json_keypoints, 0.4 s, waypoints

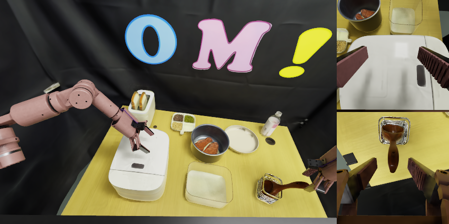R 302 -527 226, 0 0 -100, 90 -43 0, 56. L 442 75 263, -7 -57 -82, -99 12 1, 81. Base. Camera 60 -1 841, 70 0 -71, 1 -100 0
{"right": {"points": [301.5, -526.9, 346.5, 267.5, -510.4, 226.5, 335.8, -542.8, 226.5]}, "left": {"points": [450.9, 143.6, 360.9, 392.2, 81.2, 263.0, 492.1, 69.2, 262.4]}, "base": [0.0, 0.0, 0.000]}

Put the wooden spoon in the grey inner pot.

{"right": {"points": [301.3, -526.8, 311.5, 267.3, -510.7, 191.5, 335.6, -542.4, 191.5]}, "left": {"points": [450.9, 143.5, 361.1, 391.9, 81.3, 263.1, 492.6, 69.2, 262.6]}}
